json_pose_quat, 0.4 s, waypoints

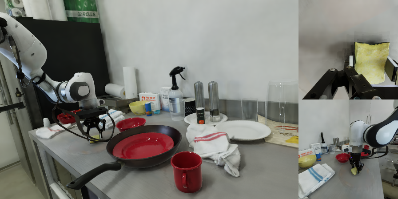R 576 215 17, -3 0 -100, -89 45 2, 48. Camera 205 -622 373, 67 71 -21, 70 -70 -14
{"arm": {"position": [0.576, 0.215, 0.017], "rotation": [0.012, 0.523, -0.852, -0.006], "gripper": 0.048}}

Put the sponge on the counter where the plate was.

{"arm": {"position": [0.577, 0.216, 0.015], "rotation": [0.002, 0.512, -0.859, -0.001], "gripper": 0.007}}
